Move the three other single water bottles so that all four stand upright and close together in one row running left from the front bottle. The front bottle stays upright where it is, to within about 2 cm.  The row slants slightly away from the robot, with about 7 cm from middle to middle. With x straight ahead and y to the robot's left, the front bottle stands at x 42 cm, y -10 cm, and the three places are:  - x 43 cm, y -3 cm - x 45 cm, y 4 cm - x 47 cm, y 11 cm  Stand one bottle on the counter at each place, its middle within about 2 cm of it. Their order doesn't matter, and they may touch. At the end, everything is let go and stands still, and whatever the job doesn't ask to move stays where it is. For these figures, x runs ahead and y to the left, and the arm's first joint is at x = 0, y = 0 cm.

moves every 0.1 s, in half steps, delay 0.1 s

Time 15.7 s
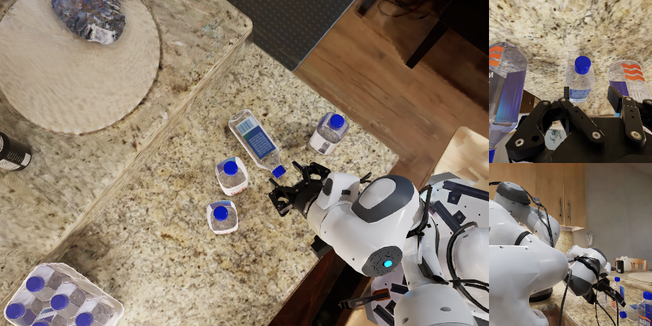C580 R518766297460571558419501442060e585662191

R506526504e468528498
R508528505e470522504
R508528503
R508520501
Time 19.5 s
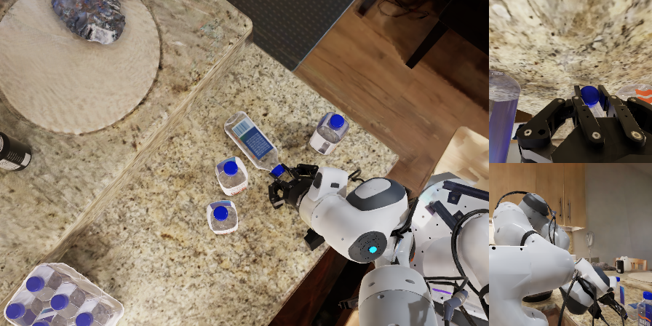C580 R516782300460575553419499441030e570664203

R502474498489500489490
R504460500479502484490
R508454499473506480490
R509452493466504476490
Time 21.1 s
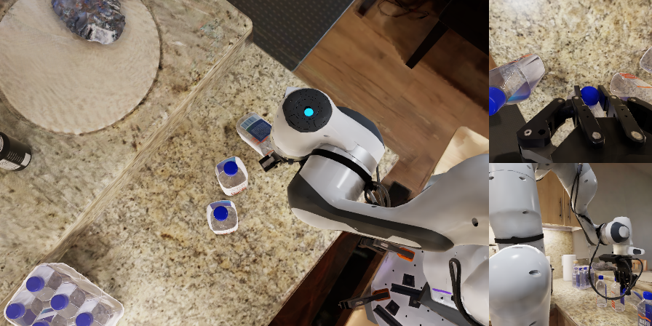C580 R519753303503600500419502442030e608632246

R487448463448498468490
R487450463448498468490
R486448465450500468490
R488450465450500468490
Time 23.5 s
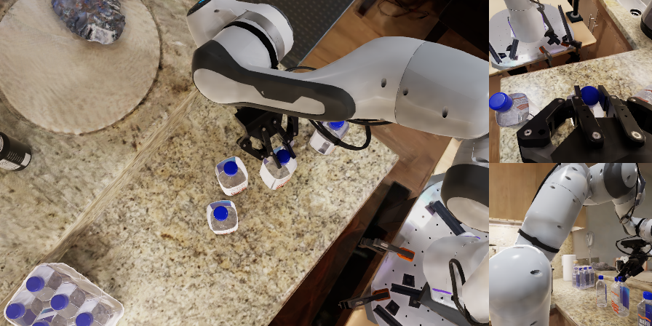C580 R518738297544567440419500441030e582651282

R506502500
R506502500
R504502498
R502502498
hold
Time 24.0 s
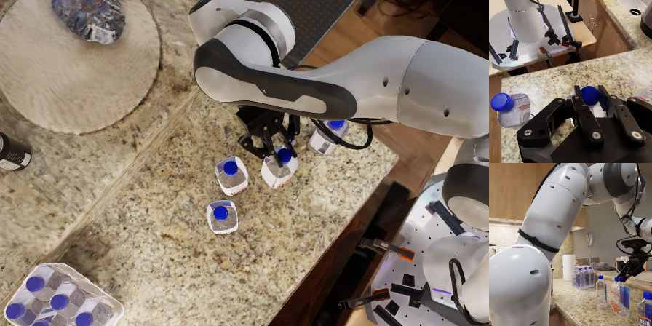C580 R519738297544567440419500441030e583651282

hold
hold
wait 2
R521502512500492500490
R545502521500484500490
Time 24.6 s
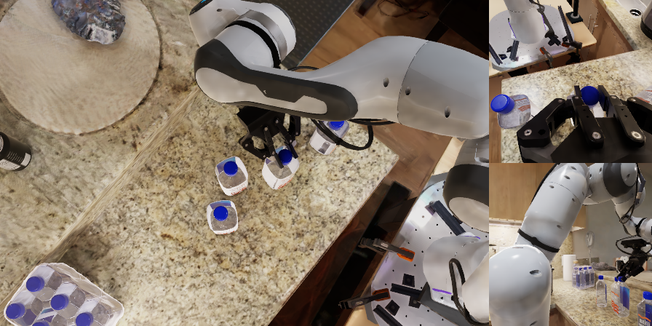C580 R519738297544567440419500441030e583650282

R566506533500478500490
R578508538502476500490
R576508535502476498490
R566506531502478498490
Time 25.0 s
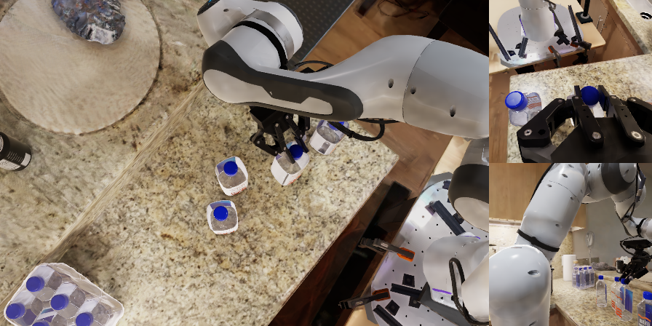C580 R527740301548567443424499435030e585649281

R547504521502482498490
R535510517502488500490
R527516514502492500490
R523520516502492500490
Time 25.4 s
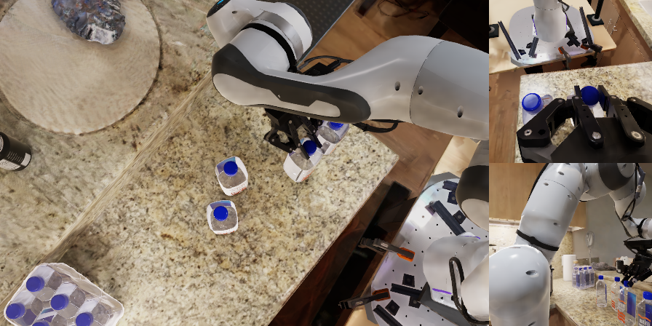C580 R532740302551566445427499431030e587648281

R519524517504494500490
R515522517504494500490
R511524517504494500490
R507524517504494500490
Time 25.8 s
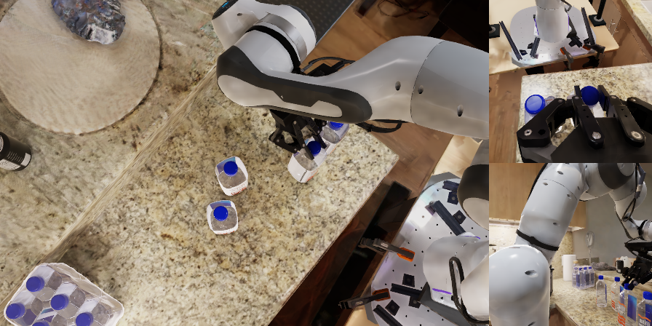C580 R535743303552566445428499431030e587648281

R505522516504494502490
R503518514504494502490
R503514514504494500490
R501510514504494500490
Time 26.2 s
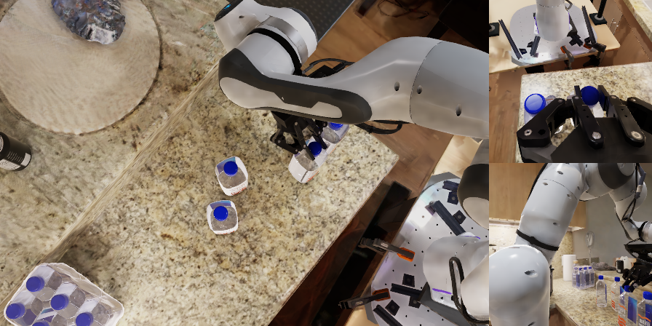C580 R535744303552566445428499431030e587648281

R501510516504494500490
R501508516504494500490
R499508512
R497506508
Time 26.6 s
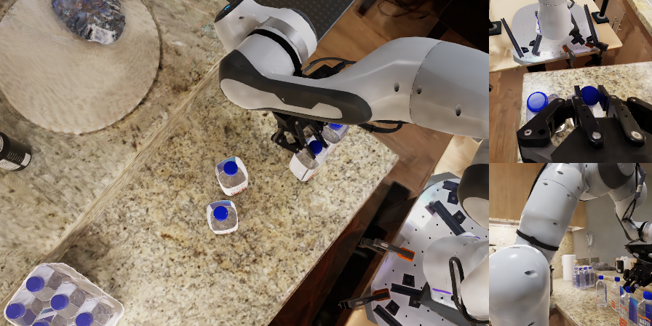C580 R536745304552566446428500430030e587648281

R497506508
R496506506
R496506506
R496506504
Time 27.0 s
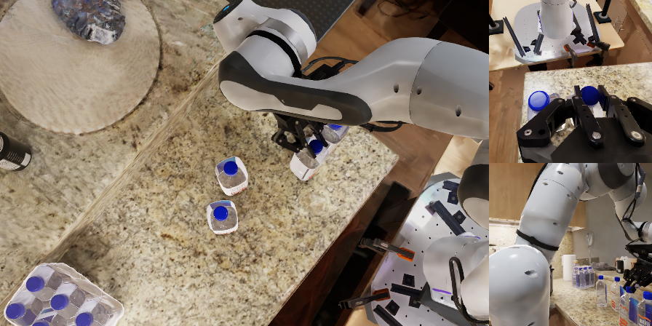C580 R536745304553567448430500429030e587648281

R496506504
R496506504
R496506502
R496506502
R496506502
R496506502
R498506502
R498506500
R498506500
R498506500
R498506500
R498506500
R498506500500500500517
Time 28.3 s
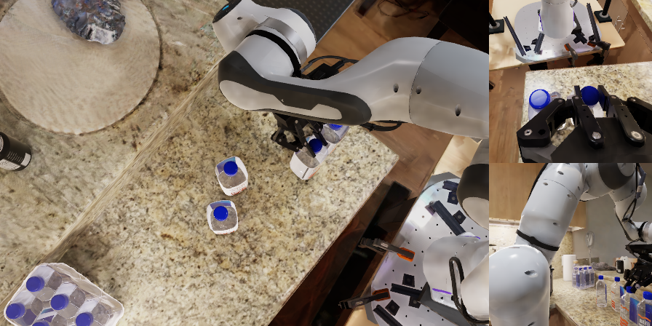C580 R536745305553567448430500429030e587648281

R498506500500500500517
R498506500500500500517
R500500496498500500510
R502492494
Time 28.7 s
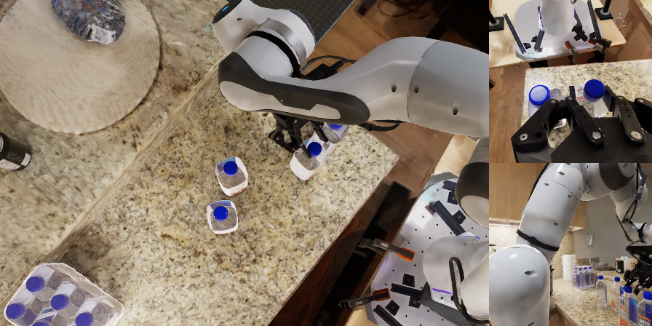C580 R535747305553567448430500429046e587648281

R500486494
R500484494
R502486494
R502486494
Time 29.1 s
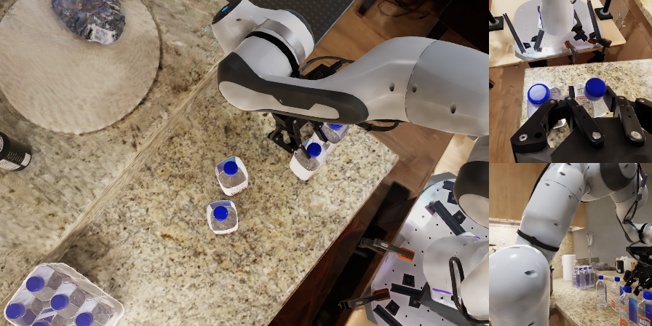C580 R535747305553567448430500429047e586649282

R504488494
R504488494
R504492494
R500470494498502500514
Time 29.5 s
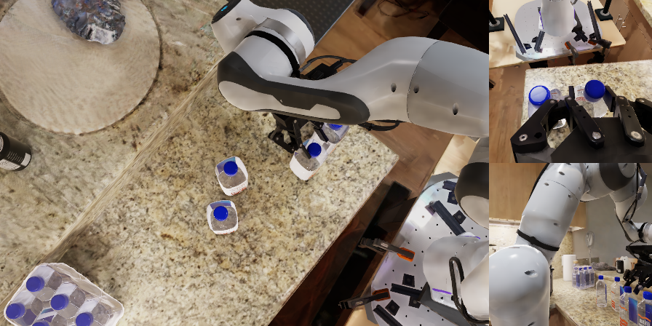C580 R535746305553567448430501429047e587648281

R498446494500502500514
R470440492511506511512
R443442488525510520500
R445458486525510518500
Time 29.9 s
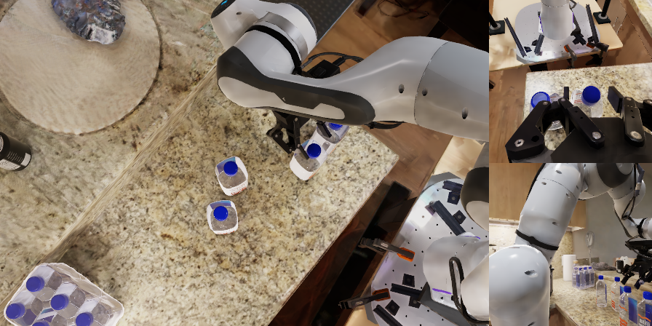C580 R534739304551569449429500429061e588646279

R435480483533512522500
R429502481536516527500
R423518481540518531500
R425522479544520531500
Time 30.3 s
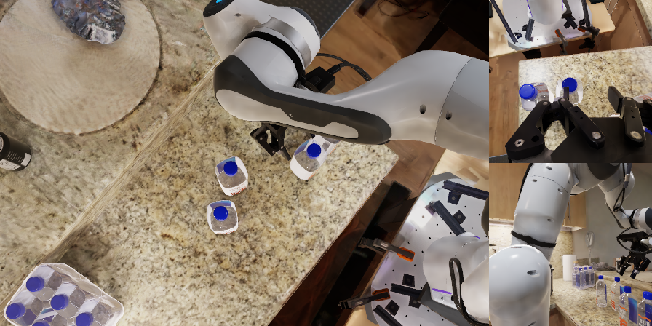C580 R521734302538583459426501433061e592641270

R429520477544520531500
R431518477546520533500
R431516477546520533500
R431516479546522535500
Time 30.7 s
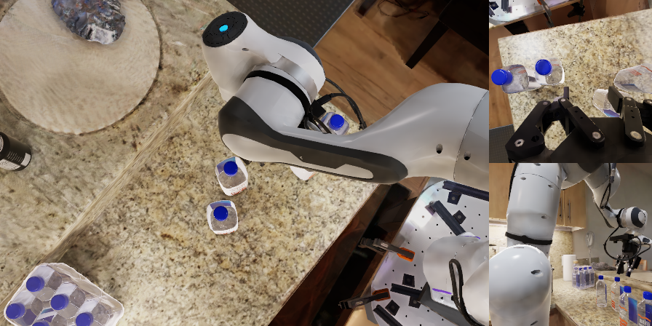C580 R510735300523594474422502437061e595637263

R435516479540520531500
R445516484534518526500
R455514491529514520500
R462514499525512516500
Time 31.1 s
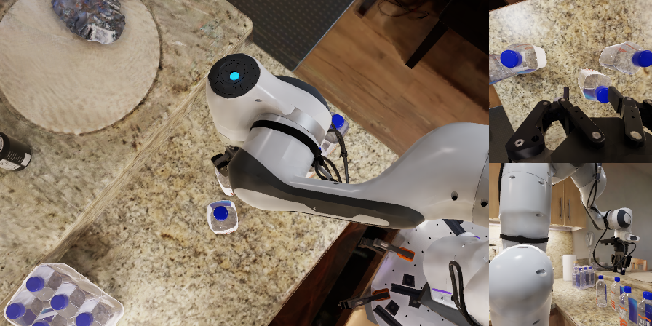C580 R499736295507599489417500444061e599634255

R476514504519508511500
R480512505514506507500
R482512505510506505500
R479510507510506503500
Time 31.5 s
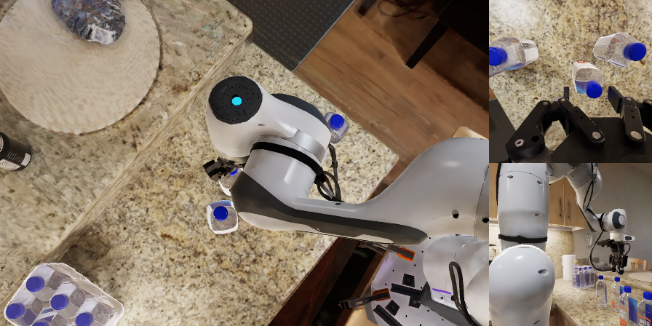C580 R495736294502600496416499446061e600634253

R478512504508504503500
R474512504508504503500
R470512504506504504500
R470514506506504502500
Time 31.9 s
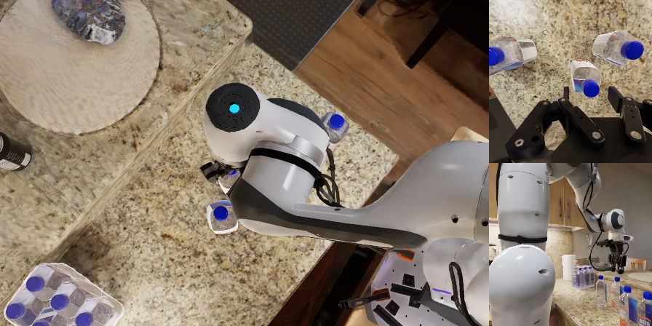C580 R493736294501600498415500447061e600634252

R473514506
R475514508
R477514508
R479512511
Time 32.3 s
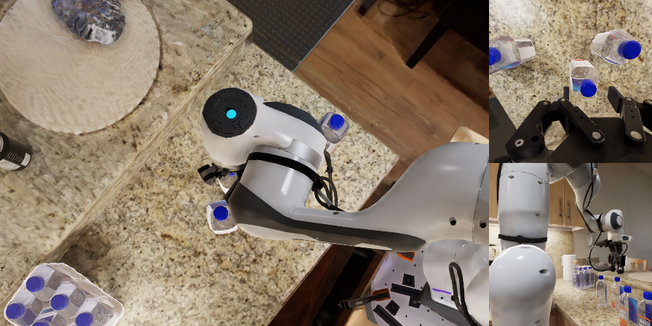C580 R492736293501600499415501447061e599634253

R479512511
R481512511
R483512507
R488510505
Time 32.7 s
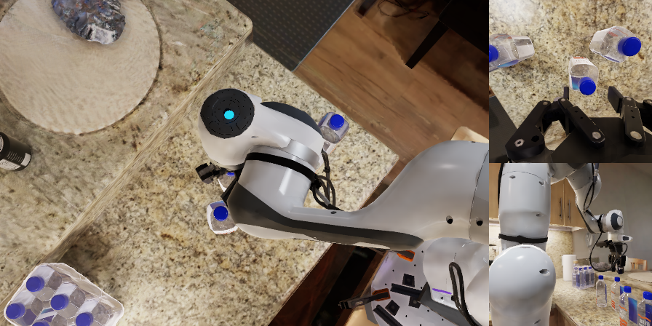C580 R491737294501600500415501448061e599634253

R492506503
R498500502
hold
R502496498
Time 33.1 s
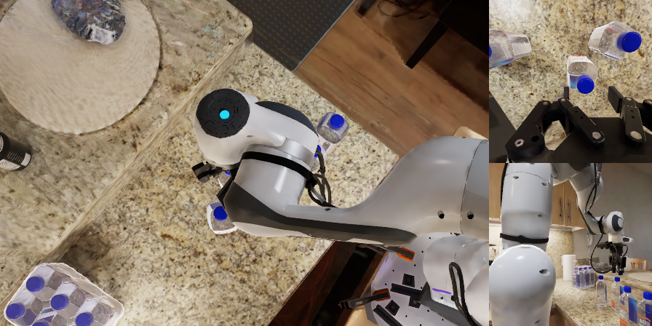C580 R489738294500600500415500448061e597635255

R504496498
R504498498
R506498498
R506498500
R506498500
R506498500
R506498500
R508514499
R510530497
R510544497
R506554498
R502554500
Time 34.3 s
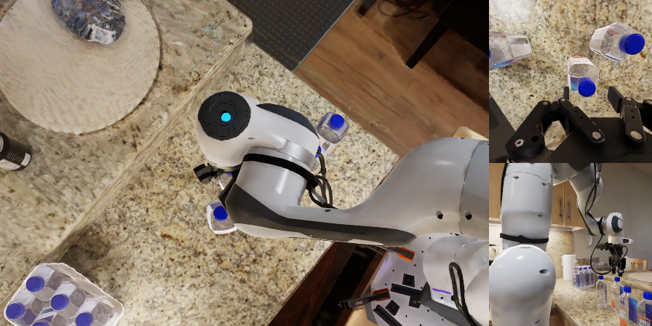C580 R491741294501600500415501448061e597635255

R498550500
R496538500498500502460
R494526500498500502460
R494516500500500502460
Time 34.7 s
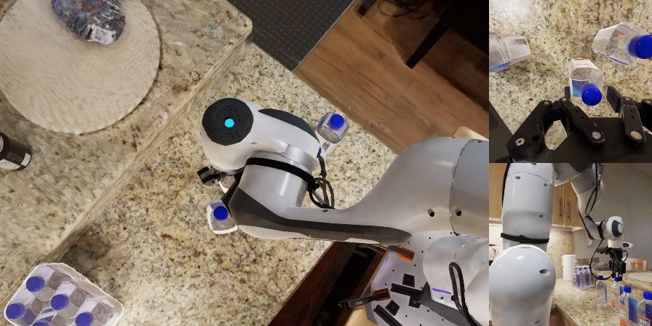C580 R491746294501600500415501448053e596635256

R494512502500500502460
R496512502500500502461
R496512500500500502470
R496512500500500502471
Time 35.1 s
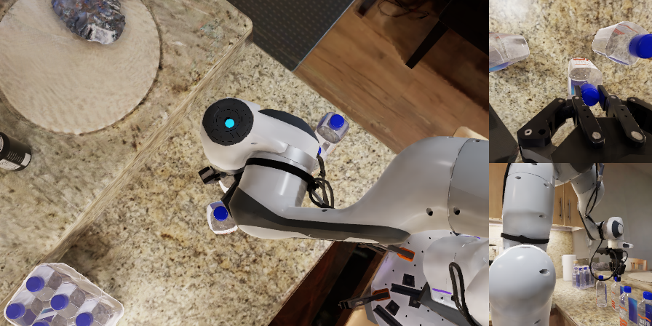C580 R491746294500600500415500448029e596636256

R498512500500500500471
R500510500
R500510500
R500510500
R500510500
R500500498
R500488498
R500472498
R500454498
R500456498
R502456498
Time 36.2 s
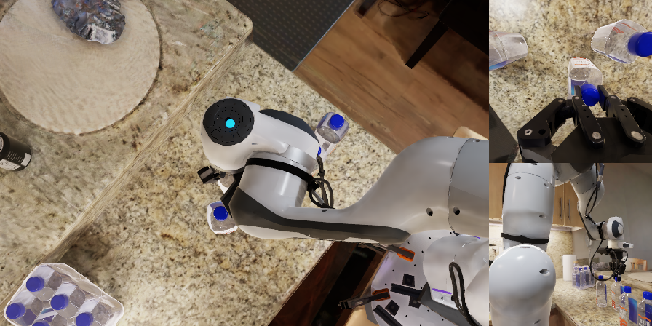C580 R490745294499600501415500448029e596635256

R506462496
R508466495
R508466495
R508468495
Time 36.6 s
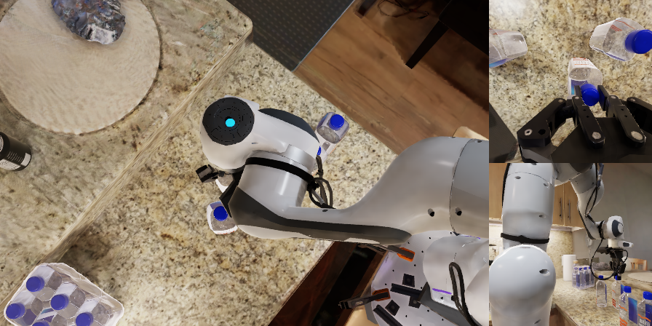C580 R489745295499600501415500448029e596635256

R508470495
R506478494
R504490494
hold
